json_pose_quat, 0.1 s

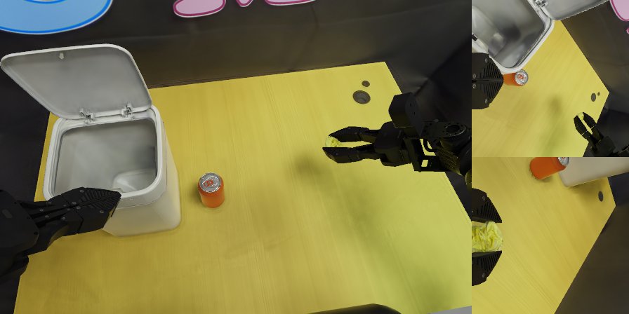R 467 -254 168, 46 58 -67, 78 -63 -1, 38. L 305 193 386, 44 -51 -74, -76 -65 0, 0. Camera 141 32 788, 46 -7 -88, -14 -99 0
{"right": {"position": [0.467, -0.254, 0.168], "rotation": [0.180, -0.825, -0.393, -0.365], "gripper": 0.038}, "left": {"position": [0.305, 0.193, 0.386], "rotation": [0.148, 0.848, -0.390, 0.326], "gripper": 0.000}}

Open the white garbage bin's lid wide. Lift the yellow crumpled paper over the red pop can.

{"right": {"position": [0.468, -0.247, 0.175], "rotation": [0.184, -0.816, -0.408, -0.365], "gripper": 0.010}, "left": {"position": [0.305, 0.192, 0.386], "rotation": [0.149, 0.848, -0.390, 0.326]}}
